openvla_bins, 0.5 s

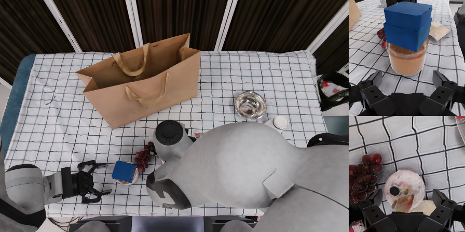R -15 162 822, -1 38 93, 97 22 -8, 85. L -246 231 789, 83 -3 56, 27 89 -35, 85. Camera 860, 0 -37 -93

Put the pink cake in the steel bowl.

127 128 128 128 128 128 95 128 128 128 128 128 128 255
